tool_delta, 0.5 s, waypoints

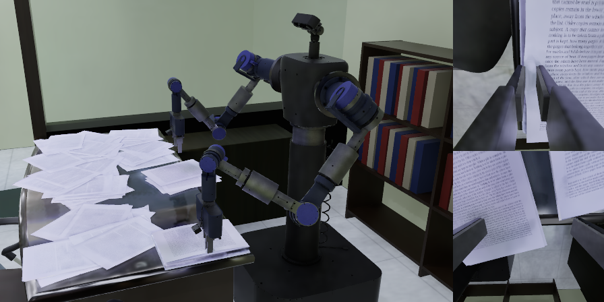R -247 782 2199, -1 100 0, -31 0 95, 90. L -59 836 1341, -1 100 4, -36 -4 93, 10. Camera 881, 0 34 94, 100 0 0

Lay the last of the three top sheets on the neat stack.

R498499501 L501503502500501499515
